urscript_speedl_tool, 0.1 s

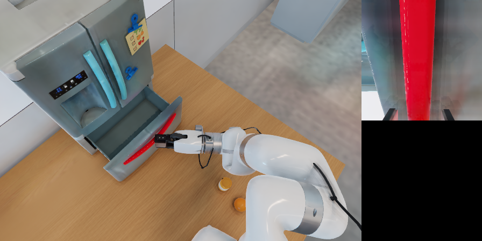R -71 791 303, -100 0 4, 0 100 0, 41. Camera 952, 1 90 44, 100 -1 0

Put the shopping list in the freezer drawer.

speedl(in_tool([0.000, 0.000, 0.000, 0.00, 0.00, 0.00]), a=5)
rq_move(116)
